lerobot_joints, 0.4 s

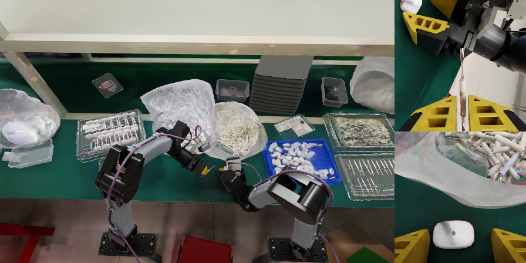R joints 51 109 32 36 35 27, 309 -77 12, 83 12 -54, 15 -99 0, 50. L joints -26 109 71 -47 56 11, 257 34 107, -32 -77 -56, -47 -38 79, 5. Camera -115 44 965, 54 2 -84, 3 -100 -1
{"right_j1.pos": 51.1, "right_j2.pos": 109.0, "right_j3.pos": 31.9, "right_j4.pos": 35.6, "right_j5.pos": 34.6, "right_j6.pos": 26.6, "right_grip.pos": 53, "left_j1.pos": -26.0, "left_j2.pos": 109.2, "left_j3.pos": 71.5, "left_j4.pos": -47.1, "left_j5.pos": 55.6, "left_j6.pos": 10.9, "left_grip.pos": 5}

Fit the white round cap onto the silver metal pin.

{"right_j1.pos": 52.0, "right_j2.pos": 109.0, "right_j3.pos": 32.1, "right_j4.pos": 35.4, "right_j5.pos": 35.5, "right_j6.pos": 27.2, "right_grip.pos": 54, "left_j1.pos": -26.0, "left_j2.pos": 109.2, "left_j3.pos": 71.5, "left_j4.pos": -47.1, "left_j5.pos": 55.6, "left_j6.pos": 10.9, "left_grip.pos": 0}
